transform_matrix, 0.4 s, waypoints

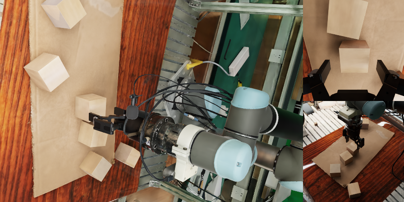R 529 59 85, 0 1 -100, 98 18 0, 86. Camera 1077 -87 622, -81 11 -57, -58 -20 79
matrix: -0.183 0.983 -0.001 0.529 0.983 0.183 0.005 0.059 0.005 0.000 -1.000 0.085; gripper: 0.086

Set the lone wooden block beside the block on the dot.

matrix: 0.035 0.999 0.006 0.503 0.999 -0.035 0.004 0.132 0.004 0.006 -1.000 0.083; gripper: 0.087
